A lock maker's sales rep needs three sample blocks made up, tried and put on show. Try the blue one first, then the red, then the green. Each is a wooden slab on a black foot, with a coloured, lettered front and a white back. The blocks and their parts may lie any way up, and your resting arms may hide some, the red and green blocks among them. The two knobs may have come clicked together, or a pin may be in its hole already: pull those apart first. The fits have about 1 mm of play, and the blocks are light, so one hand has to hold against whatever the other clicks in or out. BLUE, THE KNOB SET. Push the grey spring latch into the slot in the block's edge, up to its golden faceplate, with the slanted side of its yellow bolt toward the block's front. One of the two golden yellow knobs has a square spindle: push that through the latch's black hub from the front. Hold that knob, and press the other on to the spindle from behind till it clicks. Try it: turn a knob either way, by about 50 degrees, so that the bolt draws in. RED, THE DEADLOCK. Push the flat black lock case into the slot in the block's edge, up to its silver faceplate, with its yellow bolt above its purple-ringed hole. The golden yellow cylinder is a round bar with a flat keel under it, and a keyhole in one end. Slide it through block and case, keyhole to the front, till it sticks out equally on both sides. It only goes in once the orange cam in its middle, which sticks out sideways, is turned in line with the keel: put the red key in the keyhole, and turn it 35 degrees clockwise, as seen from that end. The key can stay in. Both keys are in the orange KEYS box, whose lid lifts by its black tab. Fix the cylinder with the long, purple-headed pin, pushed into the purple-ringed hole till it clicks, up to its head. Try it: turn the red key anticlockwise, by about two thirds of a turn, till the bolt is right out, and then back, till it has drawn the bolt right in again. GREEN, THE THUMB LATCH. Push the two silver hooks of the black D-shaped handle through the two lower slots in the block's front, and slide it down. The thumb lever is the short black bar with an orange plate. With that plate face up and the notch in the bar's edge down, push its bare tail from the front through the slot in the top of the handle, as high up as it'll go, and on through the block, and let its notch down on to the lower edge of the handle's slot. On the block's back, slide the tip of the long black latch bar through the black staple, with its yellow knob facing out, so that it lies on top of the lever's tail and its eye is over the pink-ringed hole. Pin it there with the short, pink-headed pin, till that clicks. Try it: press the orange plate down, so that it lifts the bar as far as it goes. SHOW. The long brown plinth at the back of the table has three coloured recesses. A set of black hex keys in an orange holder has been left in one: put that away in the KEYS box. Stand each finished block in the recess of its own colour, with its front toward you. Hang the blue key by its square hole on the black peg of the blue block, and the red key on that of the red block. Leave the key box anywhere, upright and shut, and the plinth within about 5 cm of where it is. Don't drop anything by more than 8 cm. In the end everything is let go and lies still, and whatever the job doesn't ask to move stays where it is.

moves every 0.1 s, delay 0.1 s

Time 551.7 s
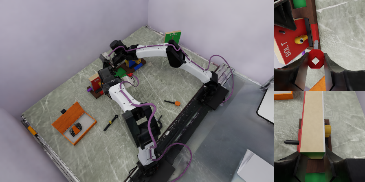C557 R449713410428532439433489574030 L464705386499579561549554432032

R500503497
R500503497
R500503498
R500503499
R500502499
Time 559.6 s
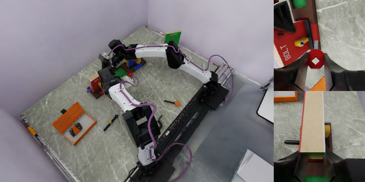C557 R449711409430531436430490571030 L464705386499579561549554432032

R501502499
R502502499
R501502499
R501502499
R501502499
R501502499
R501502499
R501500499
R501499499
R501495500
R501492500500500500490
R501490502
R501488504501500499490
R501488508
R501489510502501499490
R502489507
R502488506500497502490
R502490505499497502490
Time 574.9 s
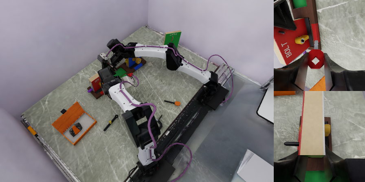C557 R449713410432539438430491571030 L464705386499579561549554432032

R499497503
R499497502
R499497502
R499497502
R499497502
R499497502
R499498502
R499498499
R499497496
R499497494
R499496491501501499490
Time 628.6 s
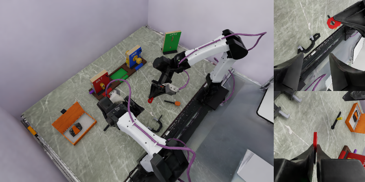C557 R521703366459554427422437498006 L503695345536568564562431539055

L507506493477486483500
L508506495478486482500
L509506498479487481500
L510506500481487479500
L511506502482488478500
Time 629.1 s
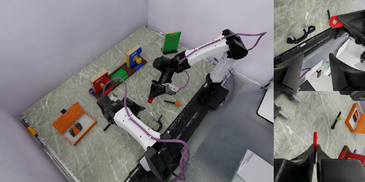C557 R521703366459554427422437498006 L506696344542573554539432562055

L511505504483488477500
L512502506484488476500
L512500507484488476500
L512498508484488476500
L512498508484488476500
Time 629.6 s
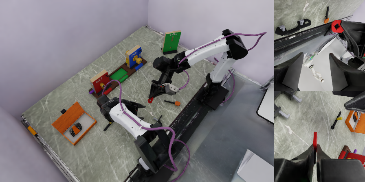C557 R521703366459554427422437498006 L509699346553571546514439578055

L512498508483488475500
L511498508483488475500
L510498508482488475500
L509498508482488475500
L509497508481488476500
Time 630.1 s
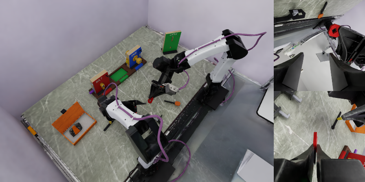C557 R521704366459554427422437498006 L512699349564565541489454588055

L509498509481488476500
L509498509480489476500
L508498509480489476500
L506499509479488476500
L506499509478488476500
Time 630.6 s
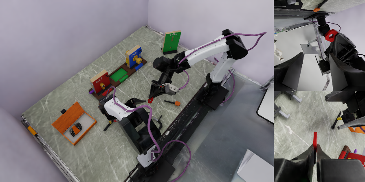C557 R521704366459554427422437498006 L514700352573557538470478593055

L505499509478488476500
L505500509477489476500
L505501509477489476500
L504501509476489476500
L504502509476489476500
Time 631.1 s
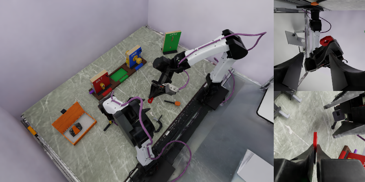C557 R521704366459554427422437498006 L515702356581547535457506590055

L503502509476489476500
L503502508477490478500
L503501506480492481500
L503501505481493482500
L502501505481493483500
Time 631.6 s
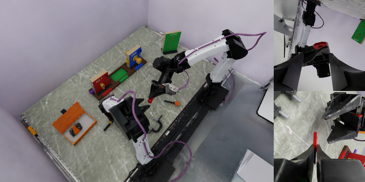C557 R521703366459554427422437498006 L515704359586538535452534581055

L502502504482493483500
L503501502484494485500
L503501502486495486500
L503500500488496489500
L503499499490497490500
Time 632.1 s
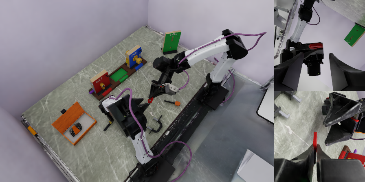C557 R521703366459554427422437498006 L515705361588533535452548573055

L503499498492498492500
L503498498493498493500
L503499498493498493500
L503499498493498493500
L503499498494499494500
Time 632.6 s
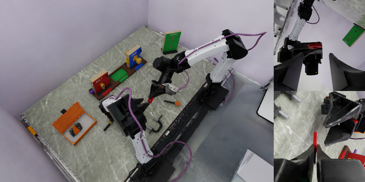C557 R521703366459554427422437498006 L515705362588531535453552571055

L502500498495499496500
L502500498497500498500
hold
hold
hold
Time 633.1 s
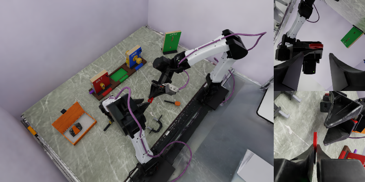C557 R521703366459554427422437498006 L516704361589529535455558568055

hold
L503501501501500500493
L505501502501500500493
L510501506501500500494
L512501508
L512501509
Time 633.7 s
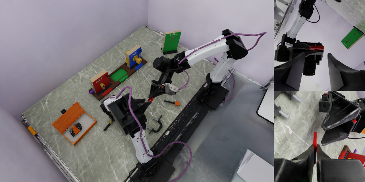C557 R521704366459554427422437498006 L518705362590528533456560567049

L509499509503498502500
L506496509504498503500
L505495508505498503500
L503495508505498503500
L503496506505498502500
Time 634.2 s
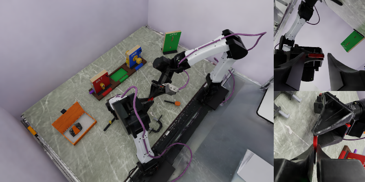C557 R521704366459554427422437498006 L523706364590529533457561566048

L503496506505498502500
L503495505505499502500
L502494505505499503500
L500494504505499503500
L499494503506499502500
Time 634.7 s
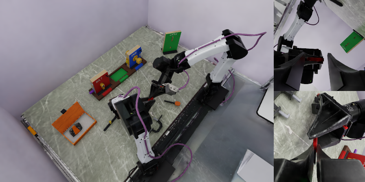C557 R521704366459554427422437498006 L524706365590529533456562565048

L499495502506499502500
L499495501505500502500
L499495501505500502500
L499496502504500501500
L499497501503500501500
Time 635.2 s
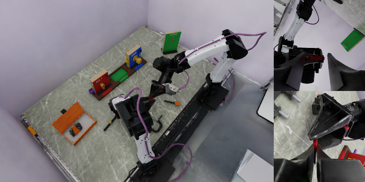C557 R521704366459554427422437498006 L524705366589529534455559567048

hold
hold
hold
L500500500500500500460
L500500500500500500460
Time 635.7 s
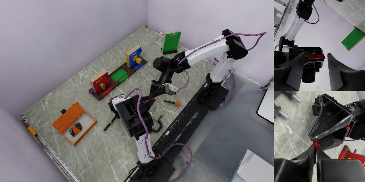C557 R521704366459554427422437498006 L524705366589529535454558568042

L500500500500500500465
L500500500500500500469
L500500500500500500469
L500500500500500500469
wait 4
R499501501500501500517
R499500501500501500517
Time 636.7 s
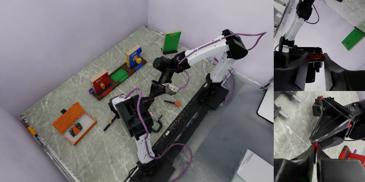C557 R521703366459554426422437498006 L524705366589529535454558568032

R499500501500501500516
R500500500
hold
hold
hold
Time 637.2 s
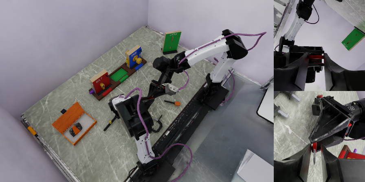C557 R521704367458554427423437498022 L524705366589529535454558568032

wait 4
R503498503
R504496506
R512487514
R521477520
R520478519
R520475517 L500500499501501502490
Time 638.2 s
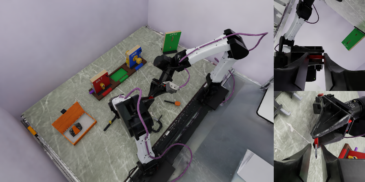C557 R523702370457554428422438499022 L524705366589529535454558568032

R519475509500497500500 L500500498503502504490
R515479504499496500500 L501500496506504510490
R509478501499496502500 L500501495508507516490
R506480498498496503500 L500503493509509521490
R504482497498496504500 L499506492510510525490
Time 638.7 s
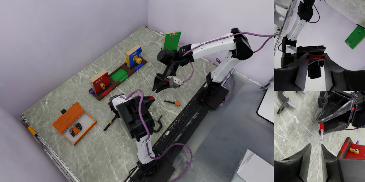C557 R528700375458557429420440499022 L524703365588533535453550573032

R502481497498497504500 L497508492510511526490
R501480497498497505500 L495508493511512528490
R500482497498497504500 L493509494511513528490
R500488498499498503500 L492509494511513529490
R500496499 L490509493510513529490
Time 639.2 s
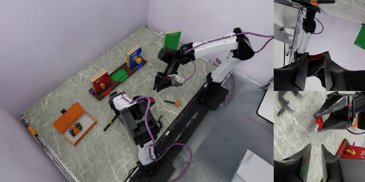C557 R528695374458555427422438498022 L524704362581550531452526584032

L488508492510513530490
R500502500 L486507493510512530490
L484507494510512530490
L482507494509513530490
L480507495509513531490
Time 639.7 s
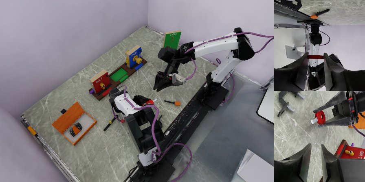C557 R528695374459554427422437498022 L521704359567568530459500591032

L477506496508513531490
L476505495508512531490
L474502496508512532490
L472501496508512532490
L470499496507512533490
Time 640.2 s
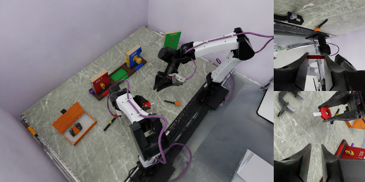C557 R528695374459554427422437498022 L516704356549582530475480595032

L468498496507512533490
L466497496506511533490
L465495496505511533490
L463492496505511534490
L461490496504510535490
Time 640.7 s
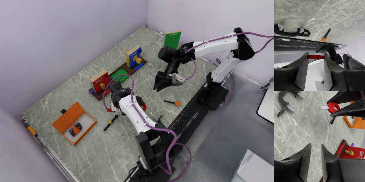C557 R528695374459554427422437498022 L508702352527591532496468595032

L459489499504510535490
L456488502504510535490
L452492516504511534490
L449496528504511534490
L456497530504508527490
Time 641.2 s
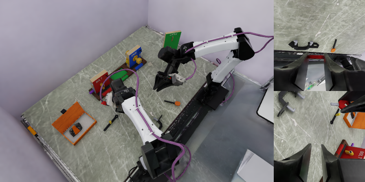C557 R528695374459554427422437498022 L499698351503594534520466592032

L456501538505508526490
L455502543505508525490
L455501545506507525490
L453499551506508526490
L452498553507507527490
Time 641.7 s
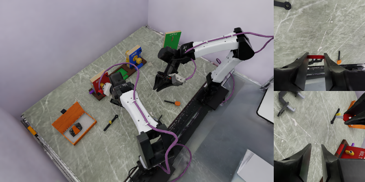C557 R528695374459554427422438498022 L490700360489592537538470587032

L454497552507507526490
L454497553507506527490
L453497554507506528490
L454495553507505527490
L454495555507505528490
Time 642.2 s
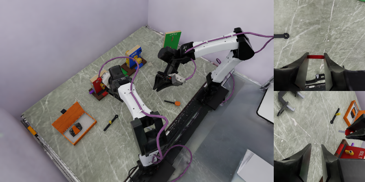C557 R528695374459554427422437498022 L480703373477588541554476581032

L454495556507505528490
L458493551507504526490
L459493549507503525490
L462491544507501524490
L464490543507500523490
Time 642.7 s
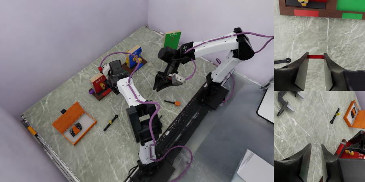C557 R528695374459554427422438498022 L472706386465582546566487574032

L469489535507499519490
L472489531507498517490
L473488529507497516490
L473488529507497516490
L475490529506497515490
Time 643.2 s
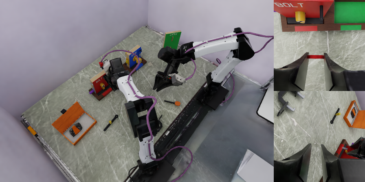C557 R528695374459554427422438498022 L467706393458576549571493570032

L476490527506497514490
L478489524506496513490
L478489524506496513490
L478489524506496513490
L478489524507496513490
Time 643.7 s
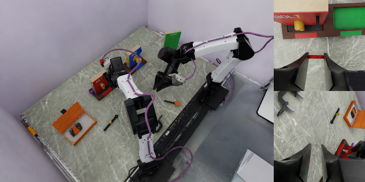C557 R528695374459554427422438498022 L465707396455574550573498569032

L480489521506496512490
L481489518506495510490
L482489517506495509490
L483489517506495509490
L483490516506495509490
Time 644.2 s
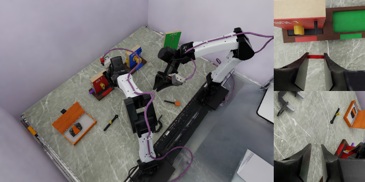C557 R528695374459554427422438498022 L464707398453572551573500568032

L484490514506495508490
L488491510505496506490
L491491506504497504490
L495494504503498503490
L498497501
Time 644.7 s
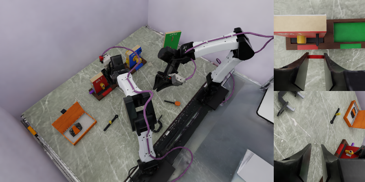C557 R528695374459554427422438498022 L460704402446566552571501571032

hold
L502502498
L502503498
L502503498
L502503498
L502503498
L502503498
L502503498
L502503498
L501503500498501499490
L500503502497501500490
L499503505497501501490
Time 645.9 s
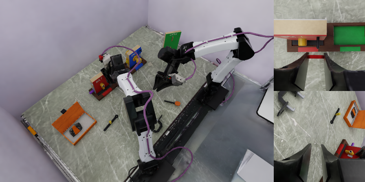C557 R528695374459554427422438498022 L459704403445564553570502572032

L497503508496500501490
L496500508497500501490
L496497506
L495497503498499502490
L496497502
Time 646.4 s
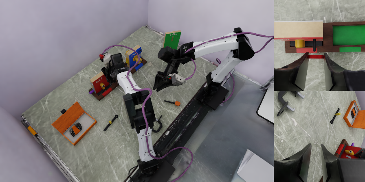C557 R528695374459554427422438498022 L460705404445566551571503571032

L496497502
L497498502
L496497501
L496497502
L496497501
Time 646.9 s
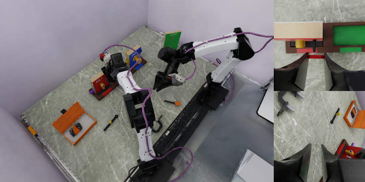C557 R528695374459554427422438498022 L459705405445566551571505571032

L498498500
hold
hold
hold
hold
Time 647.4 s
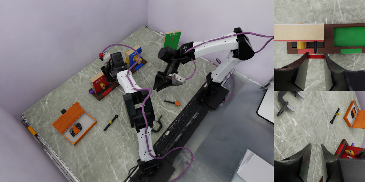C557 R528695374459554427422438498022 L459704405444566550570506571032

hold
L499500501
hold
L496501502
L494501502
L492502504
L492502505
L492502505
L492502504
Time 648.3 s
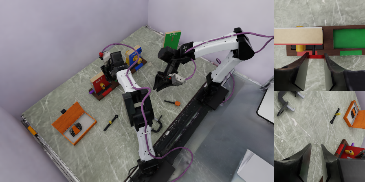C557 R528695374459554427422438498022 L458705407444566550570506571032

L492502503
L493502503
L495502501
L496503500
L497502499
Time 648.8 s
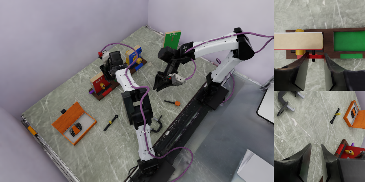C557 R528695374459554427422438498022 L456706408443566550570507571032

L497502499
L497502499
L497502499
L497502499
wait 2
L502501501
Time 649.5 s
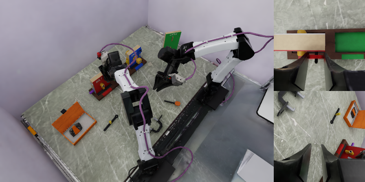C557 R528695374459554427422438498022 L455706408444566550570506571032

L502501501
hold
hold
L501501500500500501525
L501501500500500501525
L501502499499500501524
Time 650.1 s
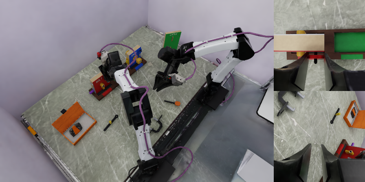C557 R528695374459554427422438498022 L455705408444565551570505571043

L500503498
L500503497
L500503497
L500502497
L499502498
